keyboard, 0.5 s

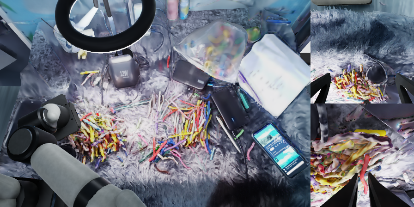R -253 618 212, 9 97 23, -44 -17 88, 14. L -253 529 10, 2 100 3, -100 2 8, 89. Camera 683, -4 92 39, 100 5 0

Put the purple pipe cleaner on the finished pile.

R> d21 r26 s6 k1 q1 x1
